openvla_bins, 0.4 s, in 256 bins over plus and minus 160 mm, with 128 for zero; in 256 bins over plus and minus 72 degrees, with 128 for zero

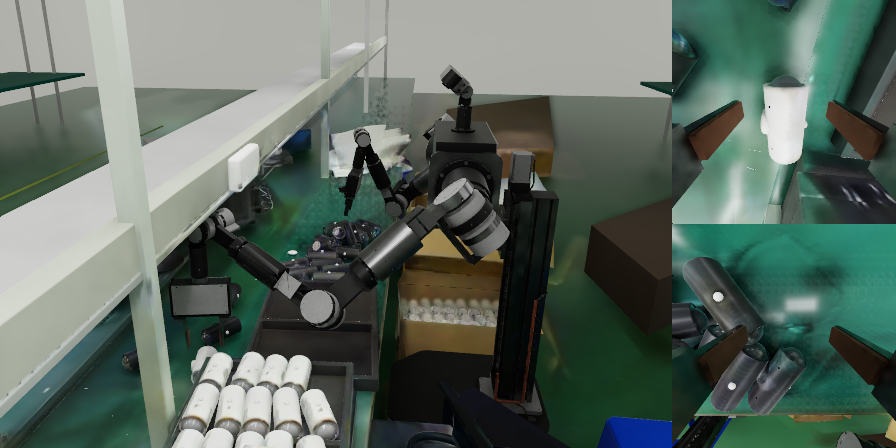R 48 -58 2388, -20 91 35, 18 -32 93, 74. L -326 291 1470, -1 94 34, 100 -2 7, 74. Camera 854, 0 -94 -34

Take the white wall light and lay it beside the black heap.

128 128 128 128 128 128 255 130 157 138 128 128 128 255
